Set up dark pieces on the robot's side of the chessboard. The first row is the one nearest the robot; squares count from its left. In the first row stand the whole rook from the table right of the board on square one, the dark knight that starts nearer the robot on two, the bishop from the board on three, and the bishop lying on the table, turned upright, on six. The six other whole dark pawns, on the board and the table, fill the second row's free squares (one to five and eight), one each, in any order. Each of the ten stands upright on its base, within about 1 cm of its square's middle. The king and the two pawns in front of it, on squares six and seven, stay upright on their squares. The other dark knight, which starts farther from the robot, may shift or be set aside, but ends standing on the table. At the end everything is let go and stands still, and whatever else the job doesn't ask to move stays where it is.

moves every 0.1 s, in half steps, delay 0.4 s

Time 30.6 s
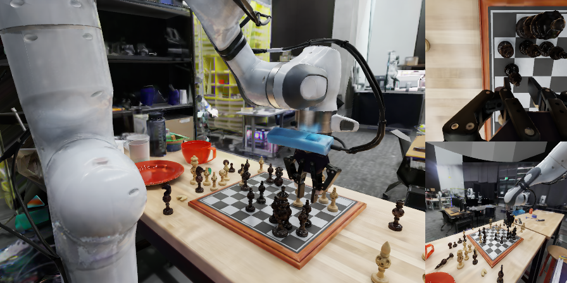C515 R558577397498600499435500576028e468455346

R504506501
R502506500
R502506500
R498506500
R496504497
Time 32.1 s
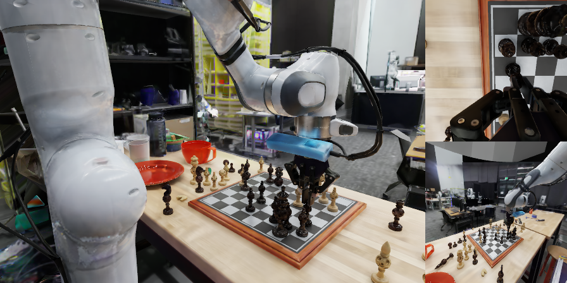C515 R559578397500600500435500576008e469455346

hold
hold
hold
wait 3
R504498501
R504498503
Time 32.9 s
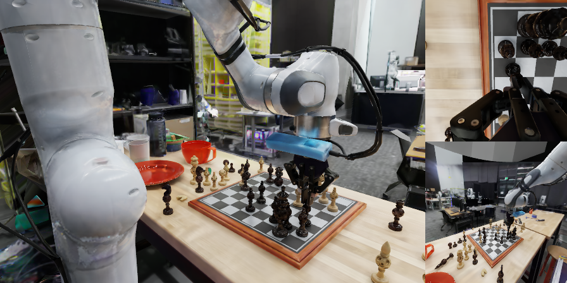C515 R558579397500600500435500576008e468455346

R504498503
R504498503
hold
hold
hold
hold
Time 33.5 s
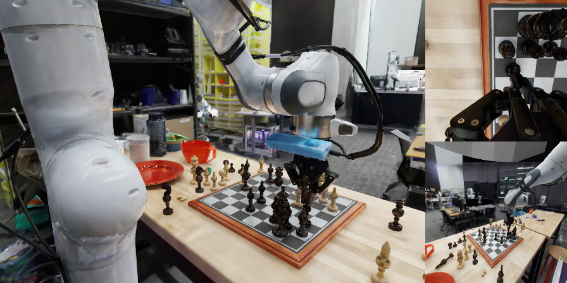C515 R558578397500600500434500575008e469455346

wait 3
R500488502
R500470502
R498436502
R494404501
R481372505
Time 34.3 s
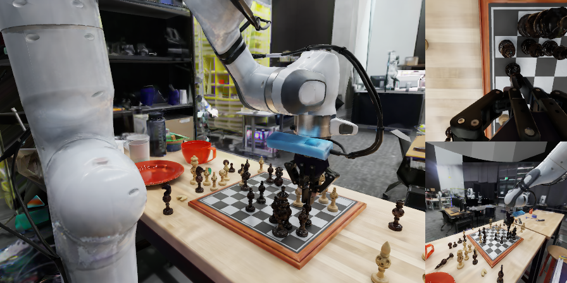C515 R559578397500600499435500576008e468455345

R470354509
R444362520
R421378531
R406424536
R402460539
